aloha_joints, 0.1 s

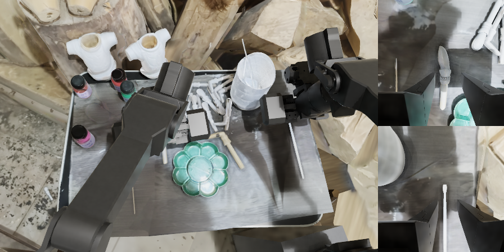R joints -7 98 63 -45 0 0, 328 -272 36, 16 -2 -99, -12 -99 0, 24. L joints -33 111 80 -47 -6 -29, 347 30 39, 22 -1 -97, -6 -100 0, 33. Camera 148 27 671, 31 -9 -95, -24 -97 1
[-0.573, 1.936, 1.388, -0.826, -0.110, -0.502, 0.38, -0.118, 1.707, 1.097, -0.793, 0.007, 0.003, 0.28]

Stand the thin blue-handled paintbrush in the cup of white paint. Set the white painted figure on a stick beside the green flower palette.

[-0.570, 1.935, 1.382, -0.818, -0.109, -0.499, 0.38, -0.118, 1.715, 1.103, -0.797, 0.006, 0.002, 0.28]
